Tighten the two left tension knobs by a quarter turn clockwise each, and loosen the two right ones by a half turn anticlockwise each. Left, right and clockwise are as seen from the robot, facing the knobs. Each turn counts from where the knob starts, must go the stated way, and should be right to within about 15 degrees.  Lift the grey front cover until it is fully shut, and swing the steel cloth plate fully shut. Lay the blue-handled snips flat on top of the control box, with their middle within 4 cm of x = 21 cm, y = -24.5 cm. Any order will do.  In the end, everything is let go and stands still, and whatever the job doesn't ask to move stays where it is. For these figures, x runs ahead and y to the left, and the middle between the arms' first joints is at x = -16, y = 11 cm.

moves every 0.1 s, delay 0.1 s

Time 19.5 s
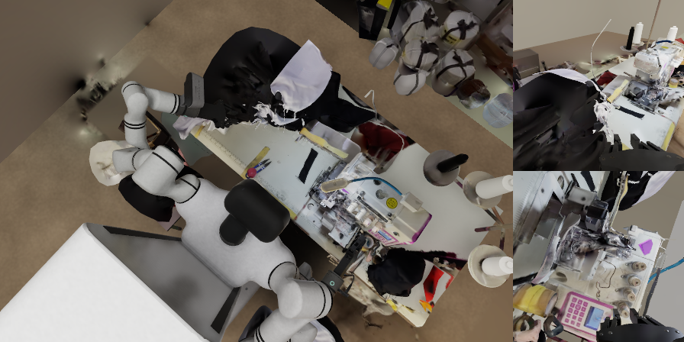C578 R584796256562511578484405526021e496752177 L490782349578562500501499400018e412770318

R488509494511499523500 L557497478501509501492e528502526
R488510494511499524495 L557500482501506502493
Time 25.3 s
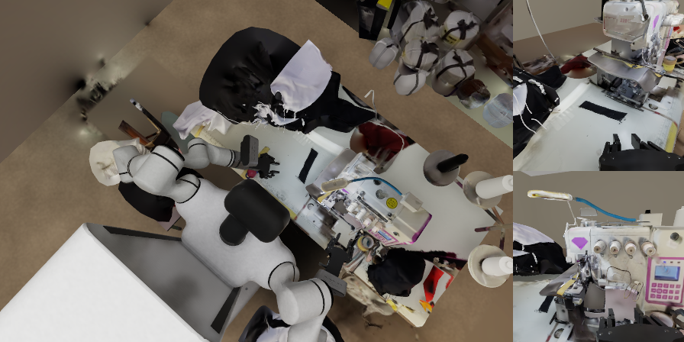C578 R575815257544533583589500453039e524745162 L514826319577564508509501400030e402766294

R497503497 L443518498499467498512
R497504497 L448516498500471498508
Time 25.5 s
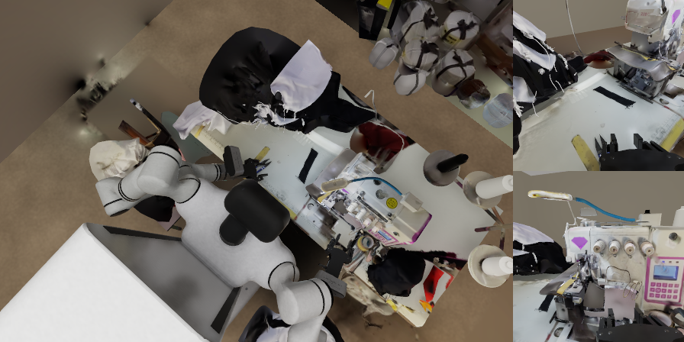C578 R575815257544533583588500453039e524745162 L502830318574562525532500405037e399759275

R498504498 L464510499500480499507
R498503498 L477506499500487500500
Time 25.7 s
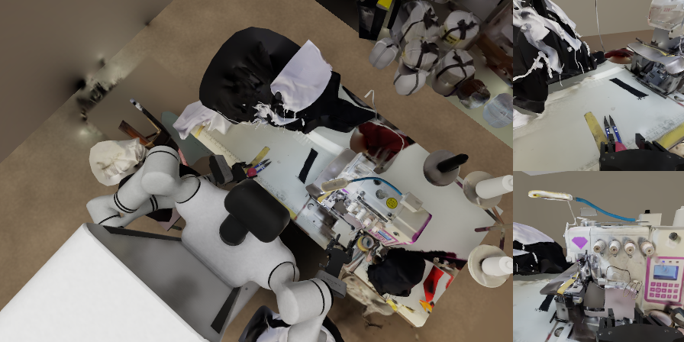C578 R575816257544534583589500454039e524744162 L494833317569562536547500412042e399753265

R499502498 L491501501501494499500
R499502499 L497501500
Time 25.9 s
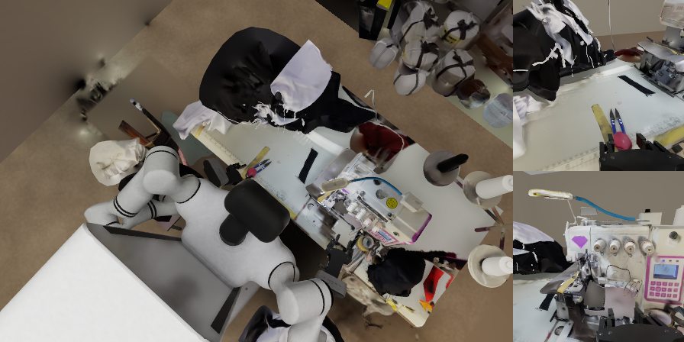C578 R574816257544534583589500454039e524744162 L491833317567562540551500414044e400751262

hold
hold
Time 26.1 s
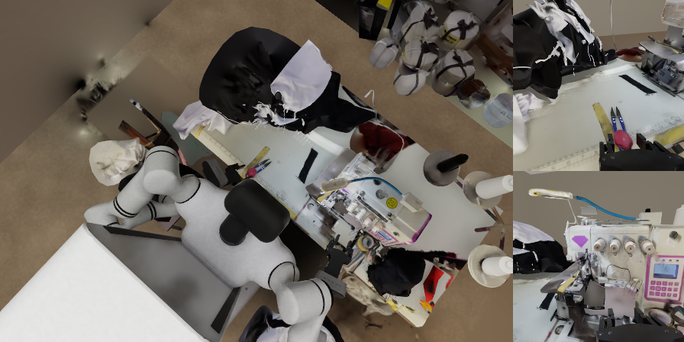C578 R574816256544534583589500454039e524744162 L491833317568561541551500414044e400750262

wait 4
L504502503500499500500
L508504505500498500500
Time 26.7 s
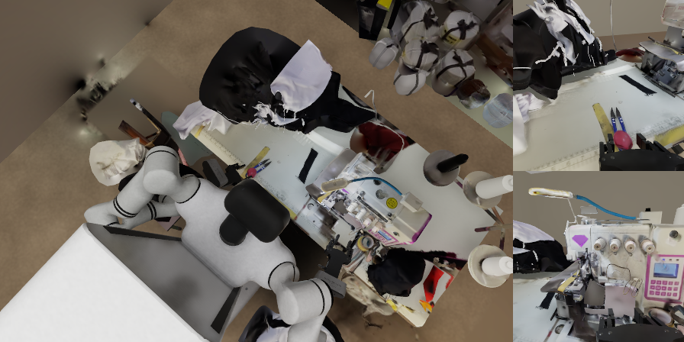C578 R574816256544534583589500454039e524744162 L492833318568561541552500414044e401751261

L518507510500496500500
L524509513500494500500
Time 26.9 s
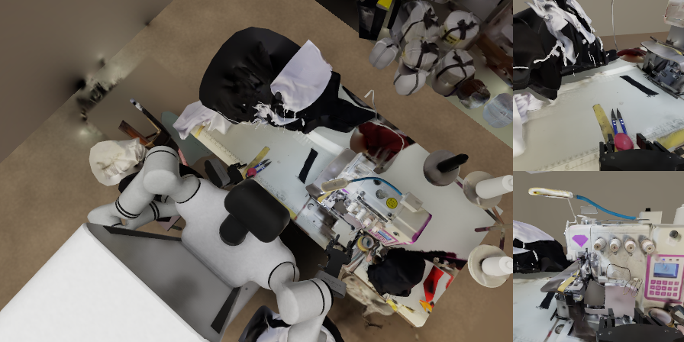C578 R574816256544534583589500454039e524744162 L495835319566562542553500415044e405754259

L526510514500494500500
L524512514500494500500
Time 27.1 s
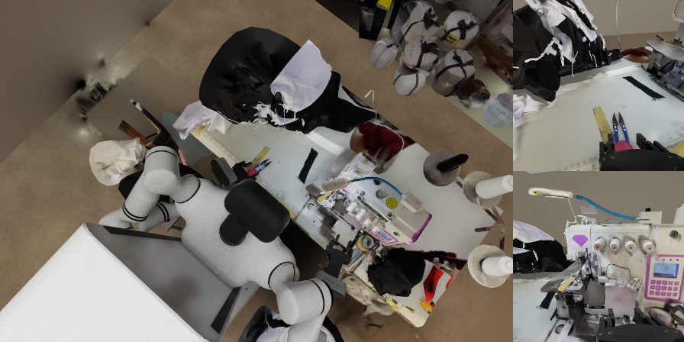C578 R574816256544534583589500454039e524744162 L500837322565562545557500418044e412758257

L515512510500496499500
L508511506
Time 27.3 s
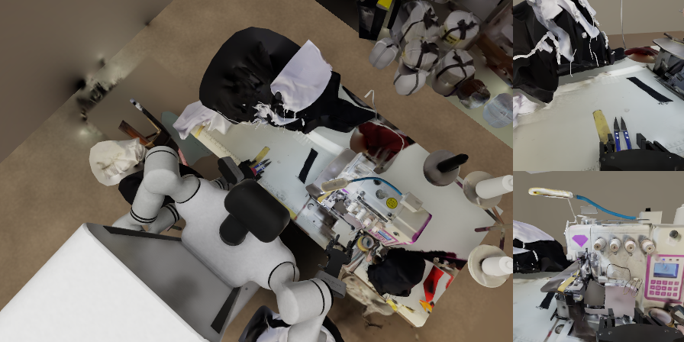C578 R574816256544534583589500454039e524744162 L503840324563562546559500419044e417761256

L502508503
L502504502
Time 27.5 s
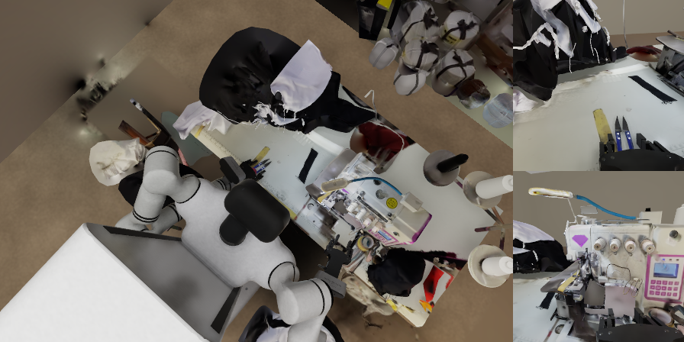C578 R574816256544534583589500454039e524744162 L504842324563562547559500419044e418762257

L501502501500500500492
L501502501500500500492
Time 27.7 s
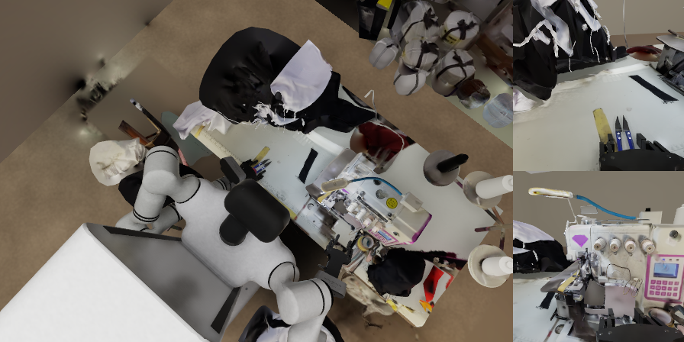C578 R574816256544534583589500454039e524744162 L504842324563562547559500419042e418762257

L501501501500500500468
L500501500500500500472
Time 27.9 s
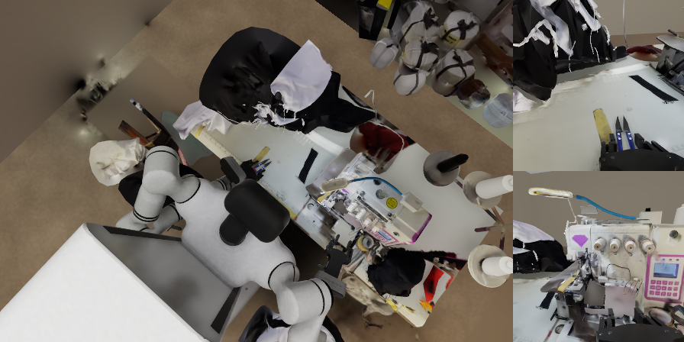C578 R574816256544534583589500454039e524744162 L504842324564562547559500419027e418763257

L500501500500500500483
L500501500500500500485
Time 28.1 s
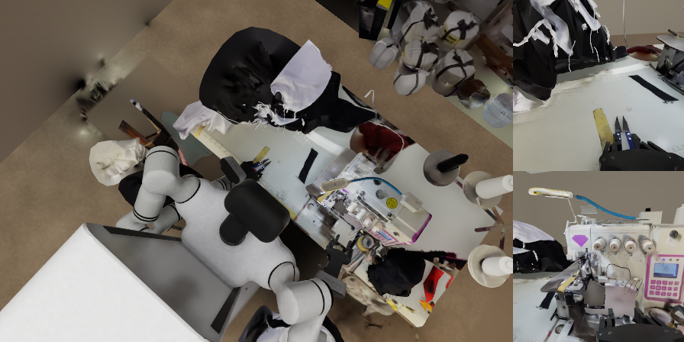C578 R574816256544534583589500454039e524744162 L504842324564561547559500419026e418763257

L500501500500500500485
L500501500500500500485
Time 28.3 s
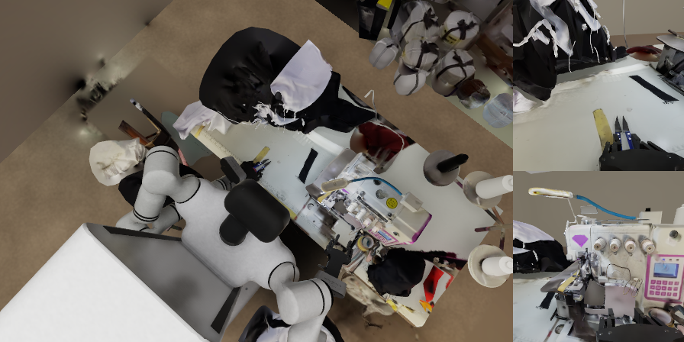C578 R574816256544534583589500454039e524744162 L504842325564561547559500419026e418763258

L500496500500502500490
L501491500500505500490
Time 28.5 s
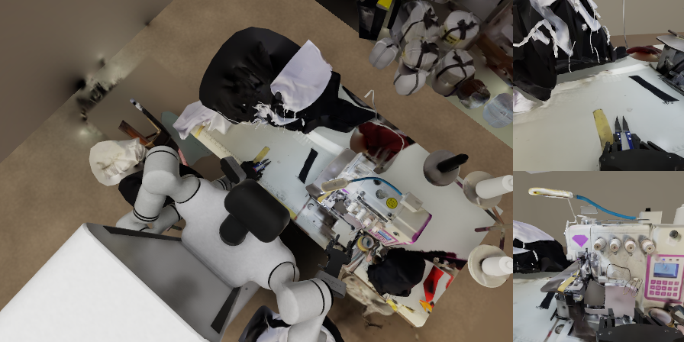C578 R574816256544534583589500454039e524744162 L504842324564562546558500419026e417763258

L503479501500511500490
L505472500500515500490
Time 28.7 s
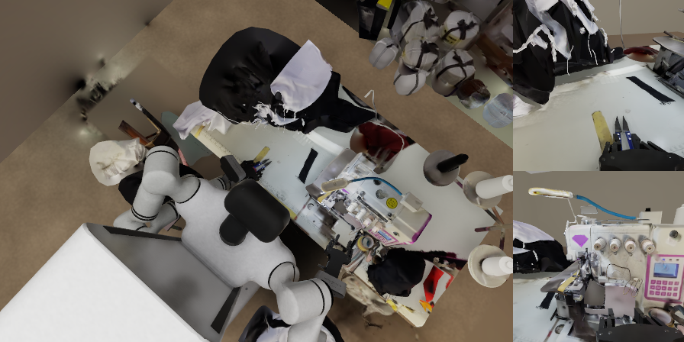C578 R574816256544534583589500454039e524744162 L505839324567562541553499415026e413763261

L504477500501512500490e480500520
L502485499501509501490e488500514
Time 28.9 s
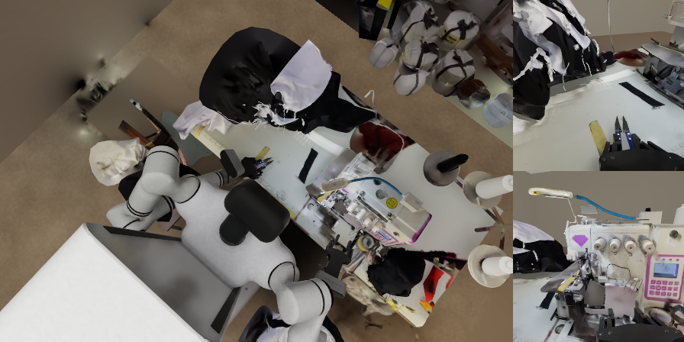C578 R574816256544534583589500454039e524744162 L506833325571562535545500411026e409763265

L501493499500504500490
L501496500
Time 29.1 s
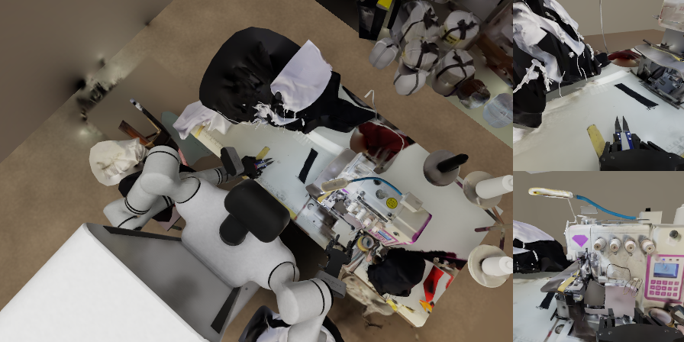C578 R574816256544534583589500454039e524744162 L506831325571562533542500409026e407763267

L500499500
hold
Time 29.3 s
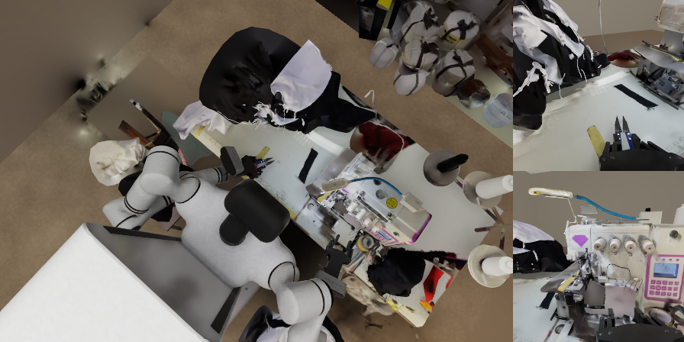C578 R574816256544534583589500454039e524744162 L506832325571562533542500409026e407763267

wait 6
L503496500500504500490
L506491500500508500490
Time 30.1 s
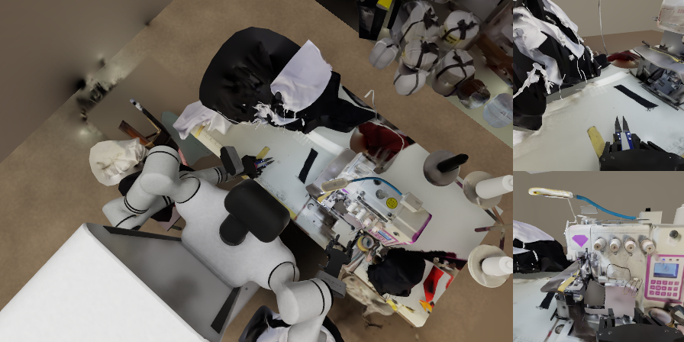C578 R574816256544534583589500454039e524744162 L506831324572562531540499408026e406763270

L512481502501517500490
L517473501500524500490
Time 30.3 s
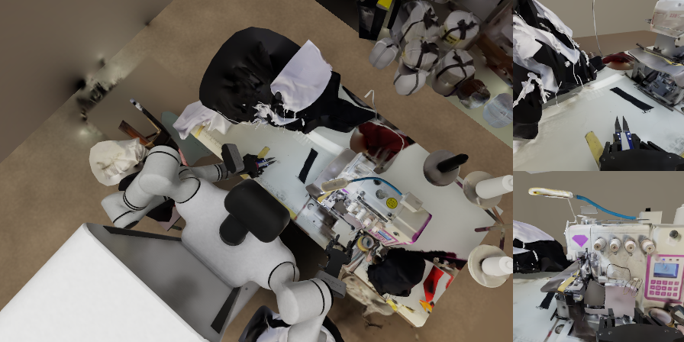C578 R574816256544534583589500454039e524744162 L508827324575562523530499405026e403765279

L523461502501531500490
L526455501502535501490
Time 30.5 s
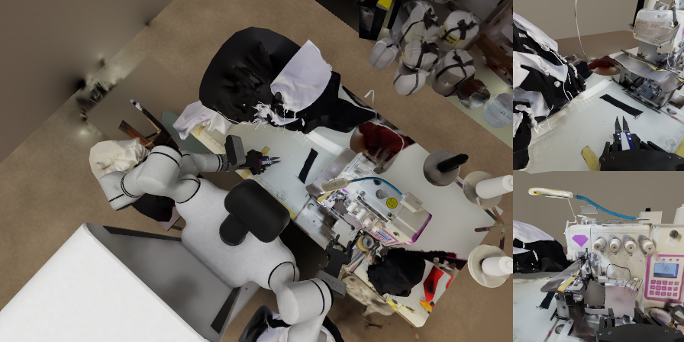C578 R574816256544534583589500454039e524744162 L513820325579561507510498401026e401764299

L525449501503530500490
L523447500502524500490
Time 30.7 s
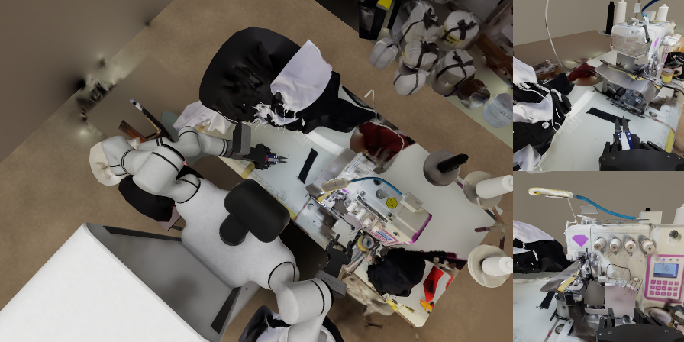C578 R574816256544534583589500454039e524744162 L519809325579561490488499401025e402760321

L519447497501515501490e527480555
L518445497502509500490e528484540
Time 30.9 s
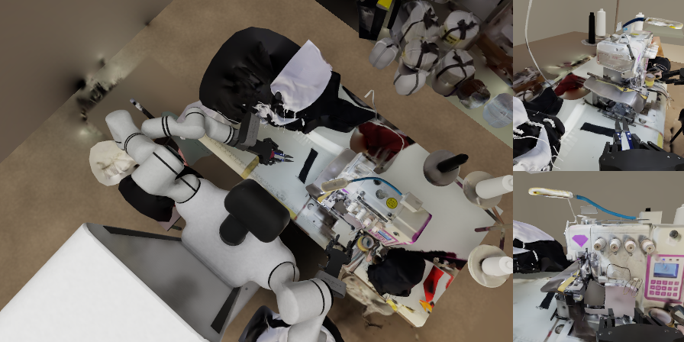C578 R574816256544534583589500454039e524744162 L523798325577561481477499403025e408755334

L516446493501507500490
L516445496501505500490
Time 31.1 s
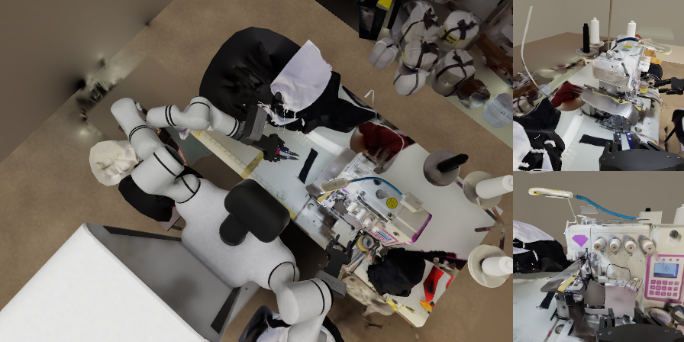C578 R574816256544534583589500454039e524744162 L526787323576561478473498404025e413751342

L516444496502505500490
L516444495502505500490
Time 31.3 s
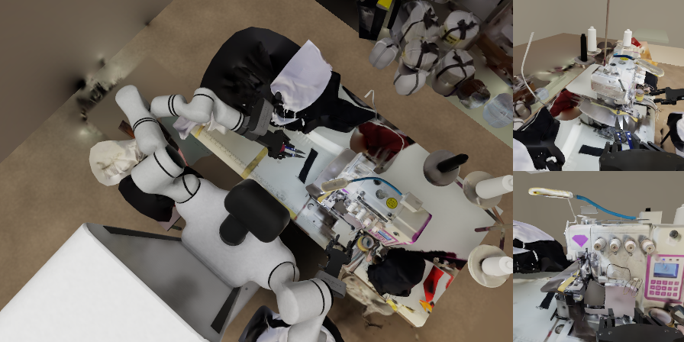C578 R574816256544534583589500454039e524744162 L529775322575561475470498405025e419744349

L522449491502504500490e542469526
L527452486502503499490e549470521
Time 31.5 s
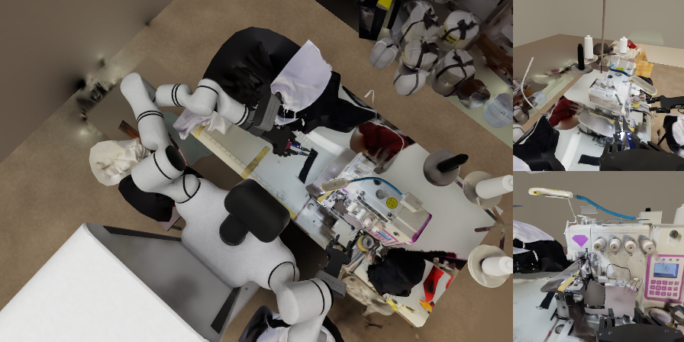C578 R574816256544534583589500454039e524744162 L533765321574562474468498405025e428738355

L536464476502503499490
L543476471501503499490
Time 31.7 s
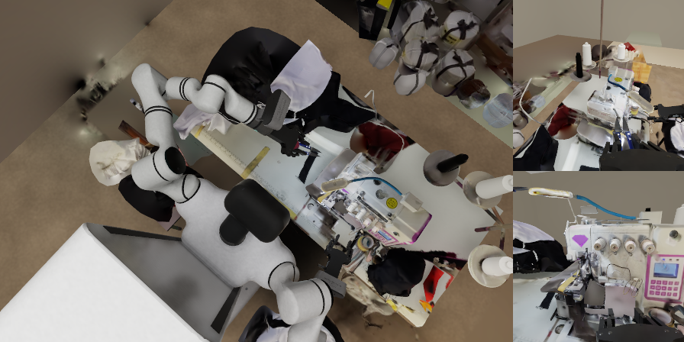C578 R574816256544534583589500454039e524744162 L540757316574562474468498405025e438732358

L546488466501503499490
L547494463
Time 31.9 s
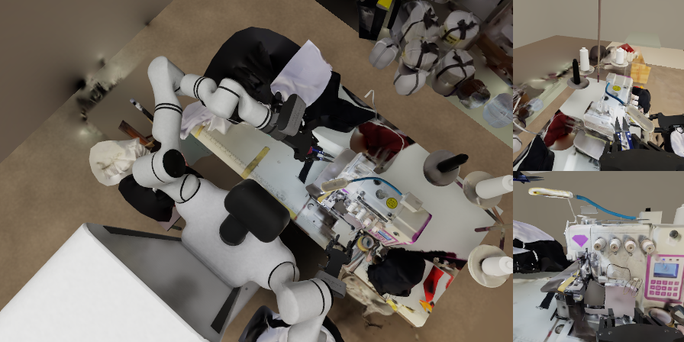C578 R574816256544534583589500454039e524744162 L550754310574562473467499406025e451728358

L548496461
L548496461e562498478
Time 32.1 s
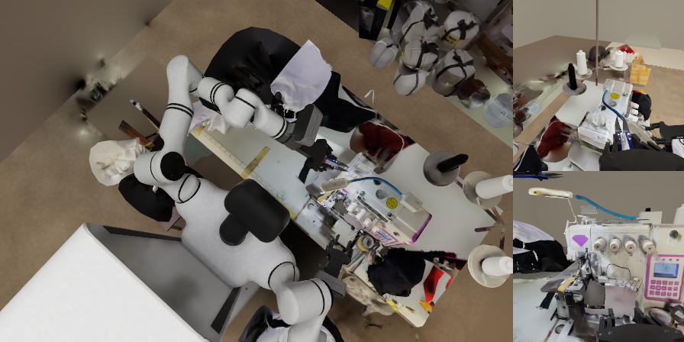C578 R574816256544534583589500454039e524744162 L559754303574562473466499406025e463727356

L547499462e557501473
L545502462
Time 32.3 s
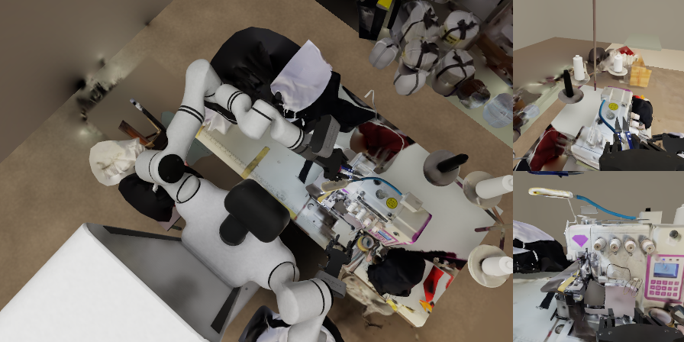C578 R574816256544534583589500454039e524744162 L569754296574561473466499406025e474726351

L543506465
L542508468
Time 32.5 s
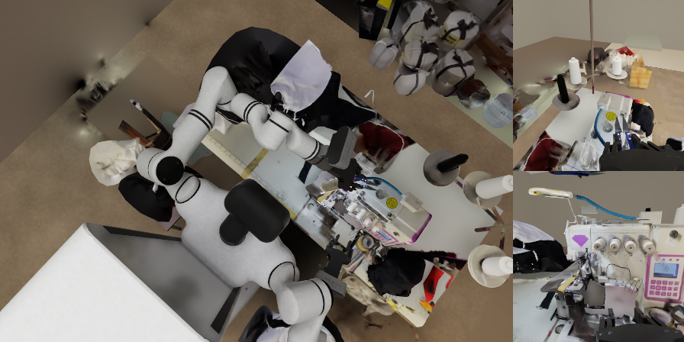C578 R574816256544534583589500454039e524744162 L579754290574561473466499406025e483726345

L540514472
L538516473
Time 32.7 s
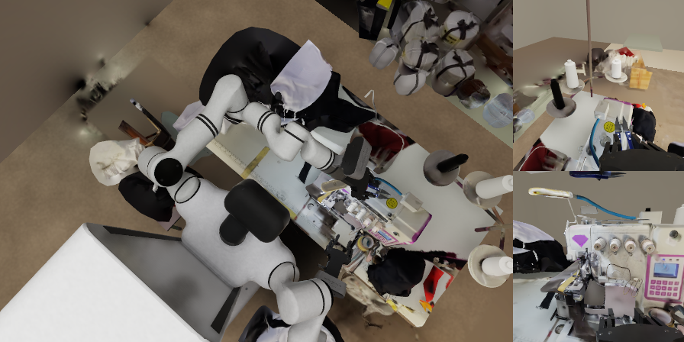C578 R574816256544534583589500454039e524744162 L587757285574561473466500406025e489726339

L537520475e525510465
L537521476e523510464
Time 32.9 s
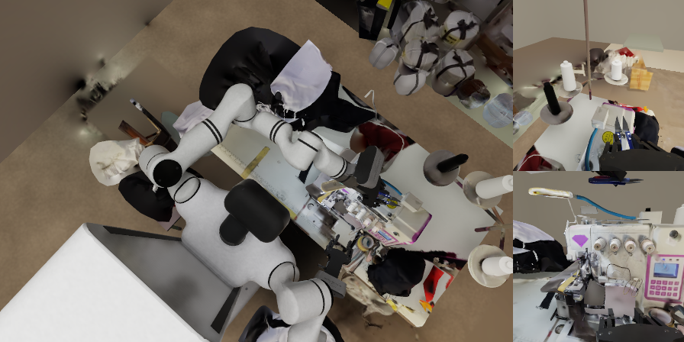C578 R574816256544534583589500454039e524744162 L595761281574561473466500406025e494728333

L536522476
L535521476
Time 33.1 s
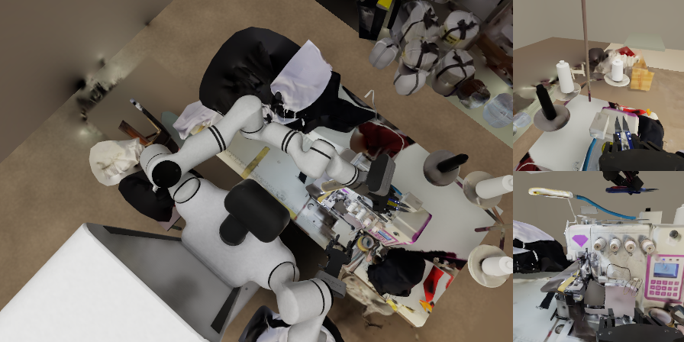C578 R574816256544534583589500454039e524744162 L603765277574561473466500406025e499729325

L531521478
L527521478
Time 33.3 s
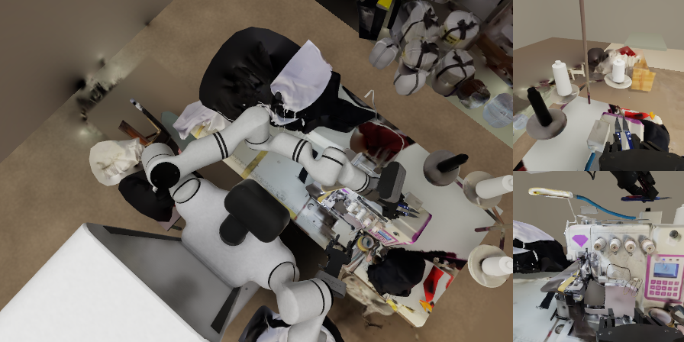C578 R574816256544534583589500454039e524744162 L610769273574561473466500406026e502729318

L517519484
L508518489
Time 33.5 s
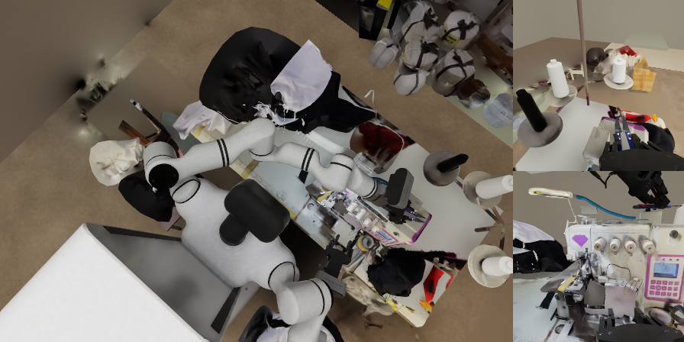C578 R574816256544534583589500454039e524744162 L614773270574561473465500406026e504729312

L504516495
L502514496
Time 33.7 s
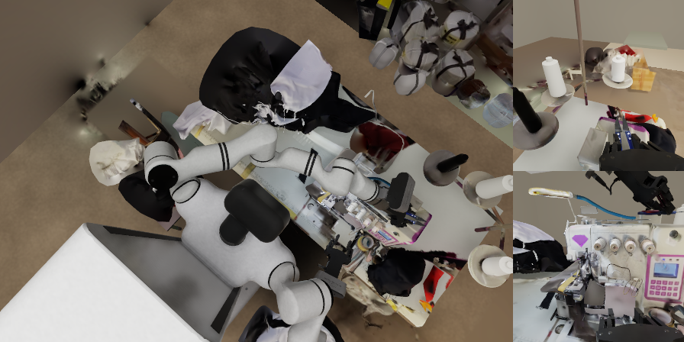C578 R574816256544534583589500454039e524744162 L615776270574561473465500406026e504730309

L501510497
L500507498e501496500
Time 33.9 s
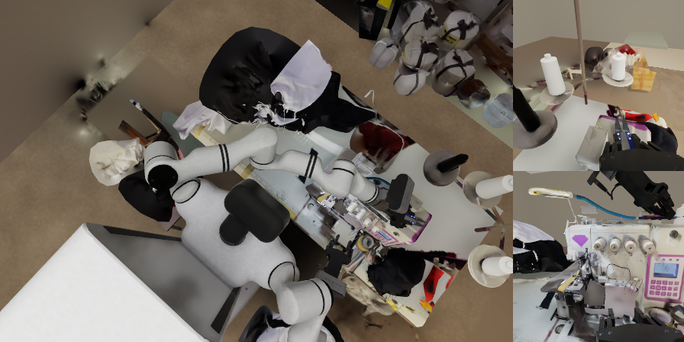C578 R574816256544534583589500454039e524744162 L616778269574561472465500406026e505730308

L499503499e501495502
hold
